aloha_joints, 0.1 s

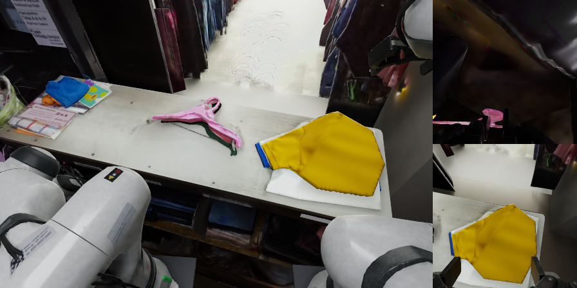R joints -7 -63 -5 -158 -1 124 -10, 353 -303 948, 49 -3 -87, -1 -100 3, 90. L joints 68 96 -13 -74 -148 99 63, 486 793 357, 77 62 10, -41 37 83, 20. Camera -111 15 1259, 64 8 -77, 8 -100 -4
[1.185, 1.680, -0.228, -1.289, -2.578, 1.724, 1.092, 0.22, -0.118, -1.098, -0.082, -2.766, -0.016, 2.167, -0.175, 1.00]

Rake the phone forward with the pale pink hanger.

[1.199, 1.653, -0.225, -1.338, -2.581, 1.720, 1.092, 0.00, -0.118, -1.098, -0.082, -2.766, -0.016, 2.167, -0.175, 1.00]
